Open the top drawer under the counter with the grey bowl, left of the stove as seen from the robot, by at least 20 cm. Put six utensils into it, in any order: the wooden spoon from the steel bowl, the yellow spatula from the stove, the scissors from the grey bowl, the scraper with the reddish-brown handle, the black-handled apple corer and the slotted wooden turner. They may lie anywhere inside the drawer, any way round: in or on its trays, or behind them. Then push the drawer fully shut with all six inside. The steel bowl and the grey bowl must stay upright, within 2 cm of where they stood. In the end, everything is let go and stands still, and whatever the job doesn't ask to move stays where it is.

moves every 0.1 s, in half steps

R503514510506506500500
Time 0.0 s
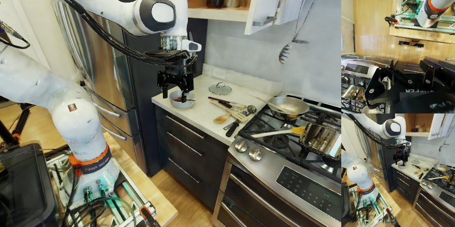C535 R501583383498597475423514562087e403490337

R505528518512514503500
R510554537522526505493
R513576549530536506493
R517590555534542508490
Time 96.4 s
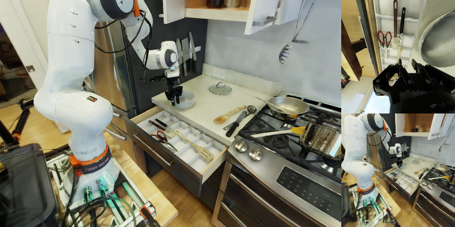C535 R506636465511597479564509576039e448502397

R659458492497486490500
R661462494497486490500
R664464497497484486505
R666466497497482484505
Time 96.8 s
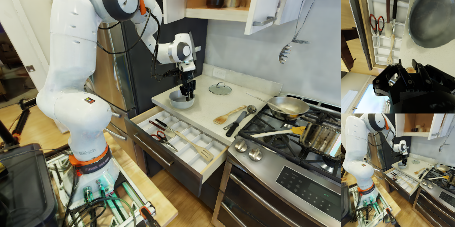C535 R527627464514597481559507581043e453503396

R668466497499478478505
R666464497501476472500
R666462499504474468500
R666462501508472466500
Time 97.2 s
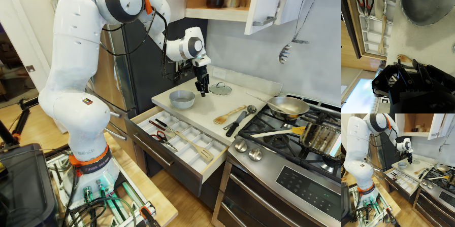C535 R549618462526596486550499587046e457504394

R668464503508472466500
R670466501508470466500
R672474501508474470500
R674482503505478474500
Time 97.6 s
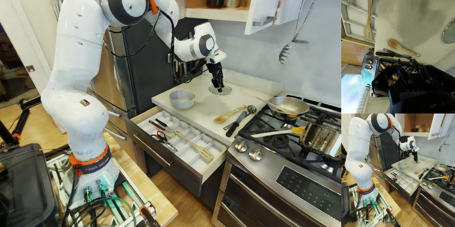C535 R568611461538592494539490591046e461505393

R672494503503484480500
R672504509501490486500
R653516516501494490500
R639522521500496494500
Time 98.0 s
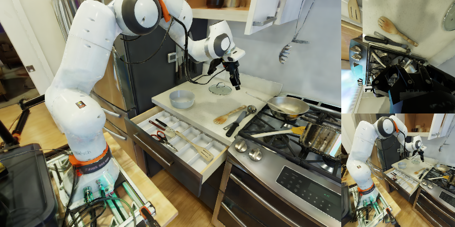C535 R590606458544590497533486593046e470512394

R613528520
R595526521
R577526518
R565524515
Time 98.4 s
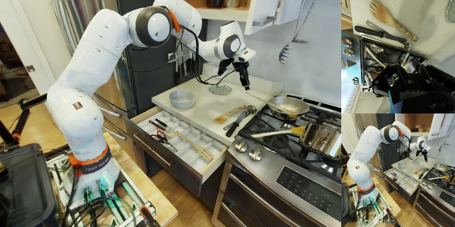C535 R603607458545589497533486593046e478521396

R553522515
R545522512
R535522512
R525522511
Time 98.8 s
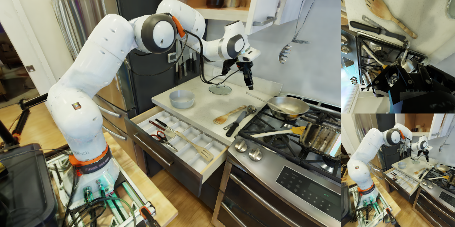C535 R608607459545589497533486594046e481526396

R520524509
R514524509
R512524507
R512522507
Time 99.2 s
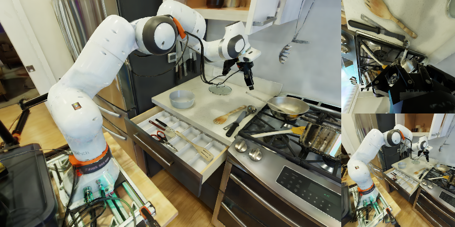C535 R609608459545589497533486594046e482528397

R512520505
R510514505
R508506504
R504500502
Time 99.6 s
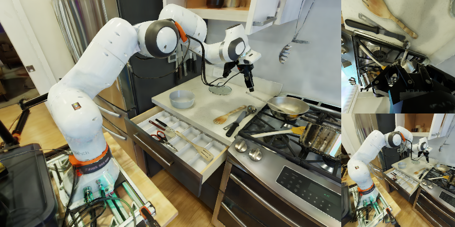C535 R610610460545589497532487594046e483530397

R502496502
R500496500
hold
hold
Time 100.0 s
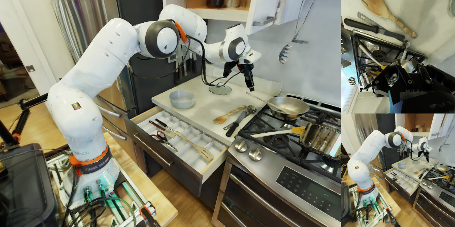C535 R611610460546589497532486594046e483530397

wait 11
R508510496506504498500
R520522493510508497500
R535538490516514495500
R545552490520518495500
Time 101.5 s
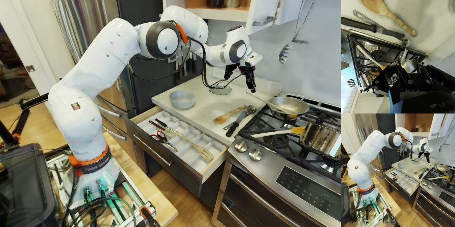C535 R613612458547588500534482592046e484532397

R546564496516516497500
R544570502510512499500
R541562512506508498500
R541552518506504498500
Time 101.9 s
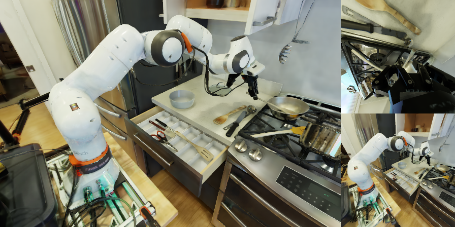C535 R618622456547588501538479590046e488537396

R537542520504504496500
R533536518504504496500
R525524515
R521514515
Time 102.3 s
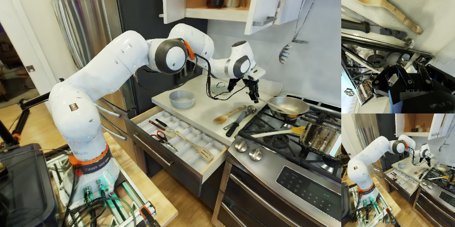C535 R620627456548588501538478590046e490543397

R517506515
R513502515
R511500513504502498460
R511502513504504500460
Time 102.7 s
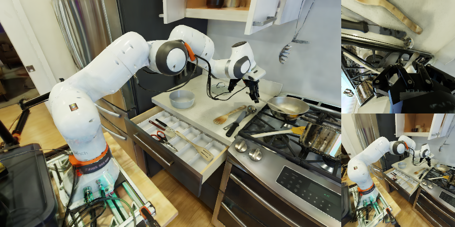C535 R621627457548588502539477589038e490545397

R509502511502502500460
R508502506502502500467
R504500502500502500477
R500498498498502500487
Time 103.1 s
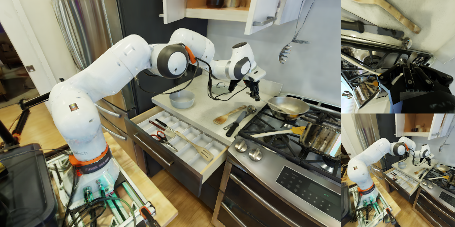C535 R622627458549587503539475589010e491547397

R498498498498500502490
R496498496498500502490
R496498496498500500490
hold
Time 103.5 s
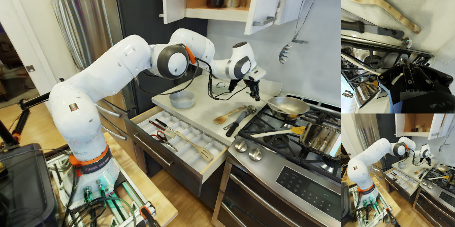C535 R622627458548588502539476589010e491547397

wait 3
R490484499
R480468501494498496490
R468454498487498489490
R456444494479496483490
R452444491477496481490
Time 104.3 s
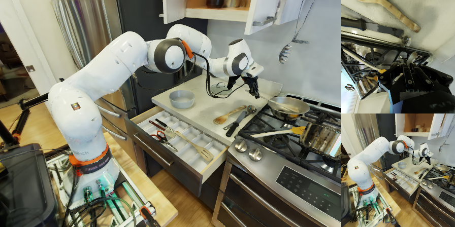C535 R621623459552586499538479590010e489544399

R451452487477496483490
R455462484481496485490
R461468482485496487490
R467474482489496489490
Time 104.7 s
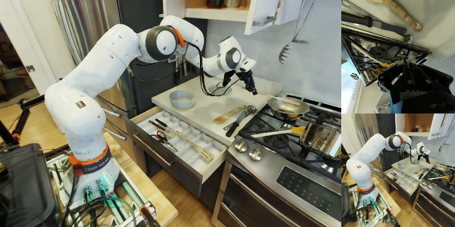C535 R616617459559580490535486593010e482536403

R471478486490496491490
R475482489492496492490
R476484493494496492490
R480488497496496494490
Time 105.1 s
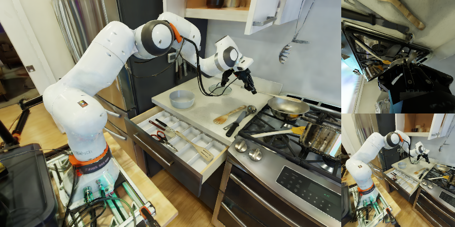C535 R614615457562578486535489593010e479533405

R484490499
R486492499
R488492499
R488492499
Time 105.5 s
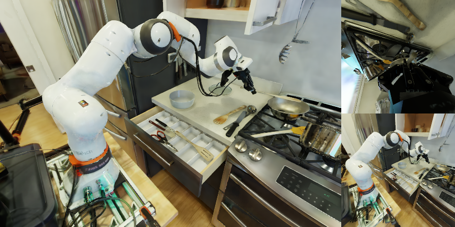C535 R614615457562577486534489593010e478532405

R488492501
R488494501
R490496501
R494498500
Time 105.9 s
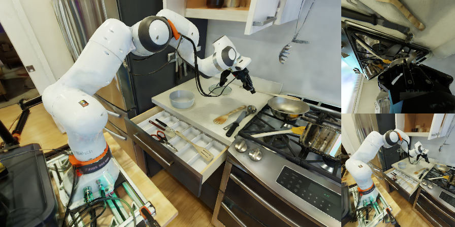C535 R612614457563577487533489594010e477530405

hold
hold
R504500500
R504500502
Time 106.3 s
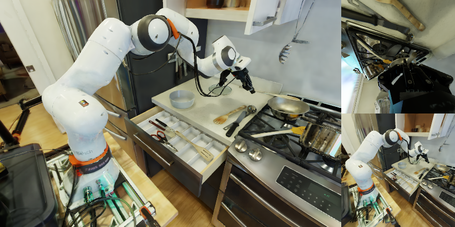C535 R612614457563577487533489594010e477530404

R504500502
R504500502
R504500502
R504500502
R504500502
R504500502
R504500502
R504500502
R504500502
R504500502
R504500502
R504500502
R504502500
R504504500
R504504500
R502504500
R502504500
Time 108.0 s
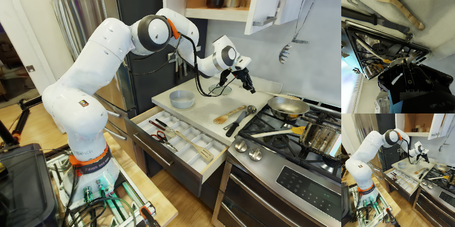C535 R612613457563577487533489594010e477530404

hold
hold
hold
hold
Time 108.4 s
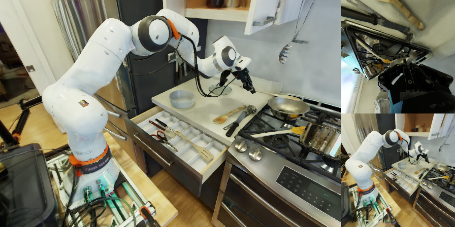C535 R612614457563576487533489594010e477530405

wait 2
R474498495498502502490
R450496489496504502490
R407492479492510504490
R366488467488514505490
R332482453486518505490
